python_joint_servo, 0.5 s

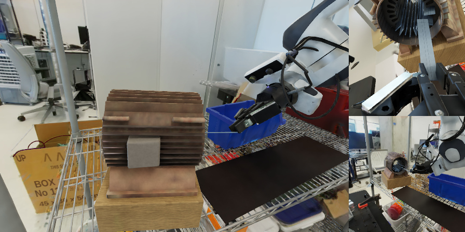R joints -18 47 14 -94 49 103 75, 592 153 168, -23 87 -44, 86 -3 -51, 22. Camera 267 423 365, 87 -27 -42, -26 -96 7
arm.servo_j([-0.311, 0.821, 0.251, -1.649, 0.857, 1.806, 1.316])
arm.gripper.move(0.022)

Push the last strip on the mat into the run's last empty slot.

arm.servo_j([-0.299, 0.847, 0.262, -1.623, 0.880, 1.835, 1.320])
arm.gripper.move(0.000)
